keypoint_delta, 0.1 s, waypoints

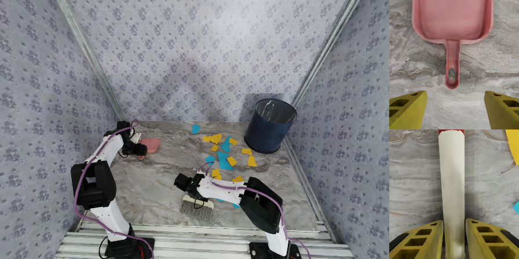R 14 814 301, 12 94 31, 96 -3 -28, 23. L -335 727 496, 7 95 30, 99 -5 -9, 61. Camera 831, -2 73 68, 100 2 0

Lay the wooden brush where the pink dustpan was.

R499499501510501496493501501 L503471482501500502492499503
